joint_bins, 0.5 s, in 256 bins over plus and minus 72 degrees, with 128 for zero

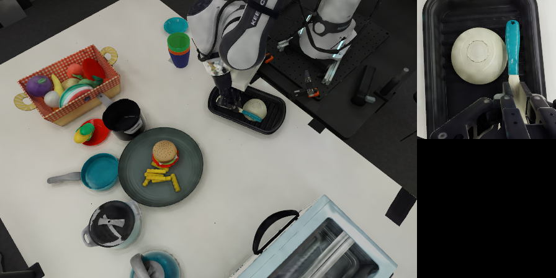R joints 10 18 -17 -144 45 143 24, 397 -10 46, -12 36 -93, 95 31 0, 15. Camera 786 289 769, -30 -34 -89, -75 66 0

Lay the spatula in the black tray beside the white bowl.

124 128 132 127 128 130 127 73
